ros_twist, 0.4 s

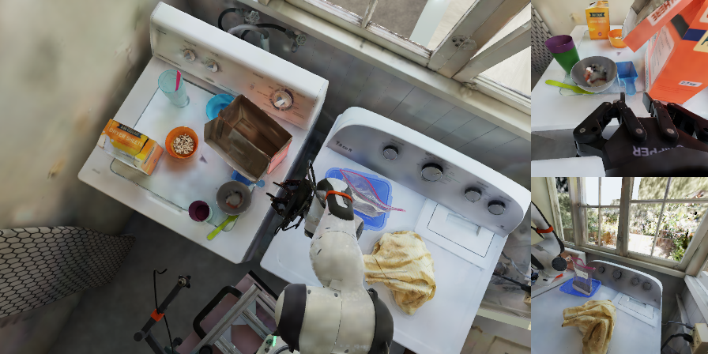R 418 -349 81, 83 19 -53, 22 -97 0, 40. Camera 279 -180 1375, 14 -14 -98, -71 -71 0

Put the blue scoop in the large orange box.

twist: {linear: {x: 0.048, y: 0.001, z: -0.044}, angular: {x: 0.03, y: -0.13, z: 0.20}}
gripper: {position: 0.041}
